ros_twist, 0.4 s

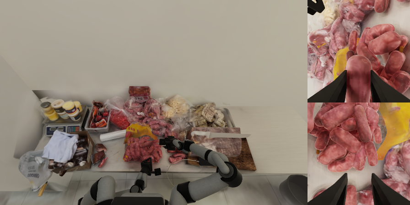R 433 -116 209, 28 61 -75, 94 0 35, 32. L 327 -14 159, 86 -31 -42, -46 -9 -88, 31. Camera -69 -68 1206, 69 3 -73, 2 -100 -2

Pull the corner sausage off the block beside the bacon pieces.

right_twist: {linear: {x: 0.002, y: -0.222, z: 0.155}, angular: {x: -0.01, y: 0.00, z: -0.04}}
right_gripper: {position: 0.032}
left_twist: {linear: {x: 0.061, y: 0.261, z: 0.017}, angular: {x: 0.05, y: 0.39, z: 0.12}}
left_gripper: {position: 0.025}
